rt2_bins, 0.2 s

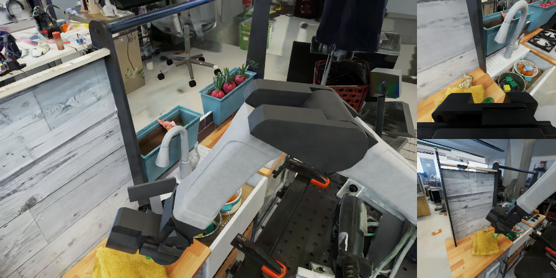R 447 197 199, 65 -45 -61, -57 -82 0, 19. Camera 132 436 777, 47 -63 -61, -80 -60 0

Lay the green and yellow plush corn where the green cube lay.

0 119 109 113 128 129 111 255
